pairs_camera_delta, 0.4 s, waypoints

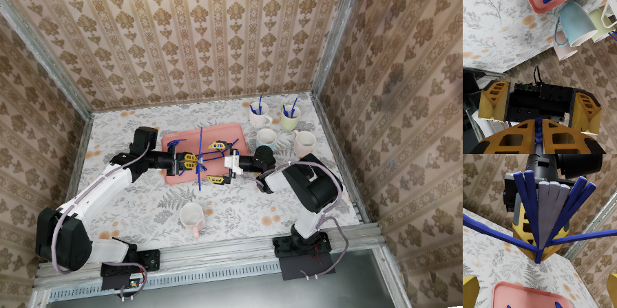R -72 27 877, -100 -6 -6, 6 -100 -3, 92. L -126 28 874, 86 7 51, 1 -99 12, 3. Camera 961, -2 -54 -84

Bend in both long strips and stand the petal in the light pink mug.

R: position x=-8 y=-5 z=-1 rotation rx=-0.9 ry=+0.2 rz=+0.0 grip=+1 | L: position x=-2 y=-5 z=-13 rotation rx=+3.4 ry=+2.5 rz=-1.1 grip=-3
